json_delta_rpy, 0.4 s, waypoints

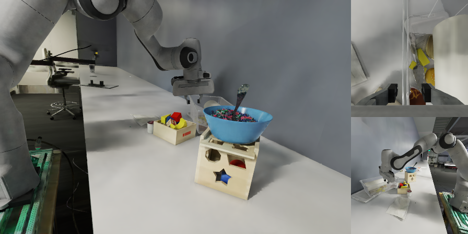R 701 145 127, 13 -7 -99, 90 -40 15, 39. Camera 198 -623 331, 45 84 -30, 89 -45 8

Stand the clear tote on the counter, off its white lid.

{"arm": {"position": {"x": 4.4, "y": 1.4, "z": -23.8}, "rotation": {"roll": 1.3, "pitch": 0.7, "yaw": 1.5}, "grip": 0.00}}
